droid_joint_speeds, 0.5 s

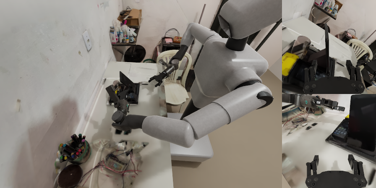R joints 46 81 -105 -123 57 -29 -12, 339 -134 95, 72 66 -24, 64 -75 -13, 72. L joints -73 25 106 -49 -103 3 -61, 536 -20 145, 8 -99 -13, -85 -13 51, 71. Camera 390 522 721, 4 -65 -76, -100 -7 0

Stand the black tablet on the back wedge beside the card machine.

[0.00, 0.00, 0.00, 0.00, 0.00, 0.00, 0.00, 0.00, 0.00, 0.00, 0.00, -0.01, 0.00, -0.01, 0.01, 0.00]
